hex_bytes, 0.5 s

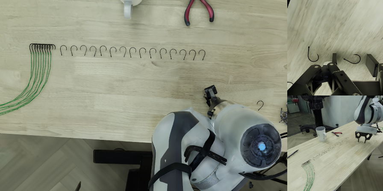R 179 741 -141, 0 100 0, -41 0 91, 54. Camera 751, -2 99 -15, 100 2 0

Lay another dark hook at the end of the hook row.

7FA8037FC7F87F97FD6EF
